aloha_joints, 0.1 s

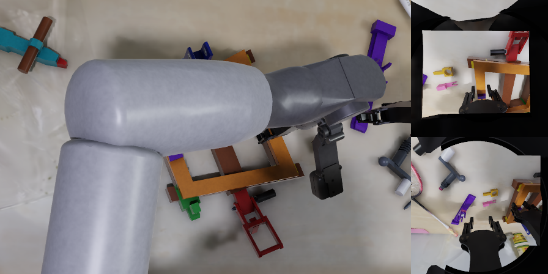R joints 102 63 -114 -111 -48 -45 41, 421 -235 117, 28 11 -95, -30 95 2, 47. L joints -98 -5 121 -74 -20 5 -63, 390 -75 46, 1 0 -100, -39 92 0, 37. Camera 178 198 848, 24 -18 -96, 1 -98 18
[-1.709, -0.085, 2.114, -1.292, -0.353, 0.090, -1.100, 0.52, 1.774, 1.097, -1.993, -1.935, -0.834, -0.785, 0.714, 0.66]

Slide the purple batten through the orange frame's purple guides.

[-1.714, -0.083, 2.111, -1.295, -0.356, 0.095, -1.101, 0.55, 1.758, 0.994, -2.004, -1.761, -0.677, -0.772, 0.784, 0.67]
